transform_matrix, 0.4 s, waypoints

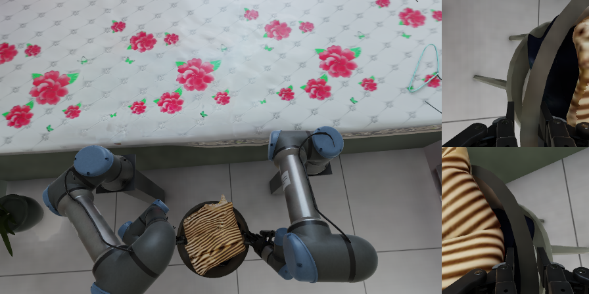R -286 -130 -276, 52 45 -73, -4 -84 -55, 25. L -283 200 -277, 21 -34 -92, 1 -94 35, 26. Camera -288 -22 1106, 32 -1 -95, -8 -100 -1
right matrix: 0.853 -0.043 0.519 -0.286 -0.316 -0.835 0.450 -0.130 0.414 -0.548 -0.727 -0.276; gripper: 0.025
left matrix: 0.978 0.008 0.210 -0.283 0.081 -0.936 -0.342 0.200 0.194 0.351 -0.916 -0.277; gripper: 0.026

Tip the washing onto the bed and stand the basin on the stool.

right matrix: 0.861 -0.013 0.508 -0.278 -0.298 -0.823 0.485 -0.127 0.411 -0.569 -0.712 -0.278; gripper: 0.026
left matrix: 0.979 0.010 0.203 -0.281 0.087 -0.921 -0.379 0.194 0.184 0.388 -0.903 -0.281
